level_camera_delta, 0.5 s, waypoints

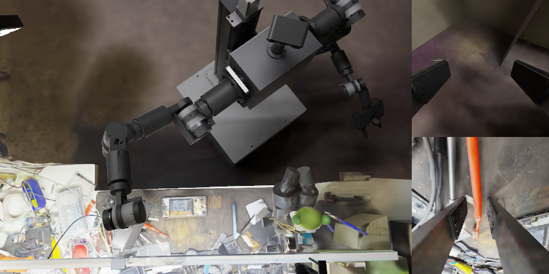R -218 1158 -103, 12 98 -14, 42 7 90, 26. L 872 1618 337, 45 65 -62, -81 1 -58, 86. Base. Head -52 25. Camera 1181, 0 98 18, 100 0 0

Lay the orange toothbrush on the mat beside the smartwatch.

R500505500500501499474 L500500500500500500500 B500500500
